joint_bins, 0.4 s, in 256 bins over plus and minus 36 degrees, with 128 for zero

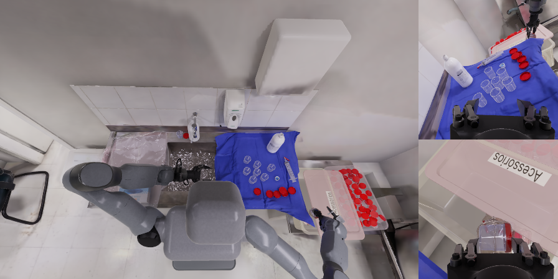R joints 29 -40 -92 84 108 -32 3, 105 -783 324, 36 -25 -90, -80 -57 -16, 54. L joints 87 61 -45 -140 -68 -24 -7, 291 -43 628, 18 -86 -48, -88 7 -46, 68. Camera -20 -11 1637, 47 -2 -88, 0 -100 2

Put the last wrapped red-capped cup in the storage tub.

130 128 123 124 132 126 135 147 128 128 128 128 128 128 128 195
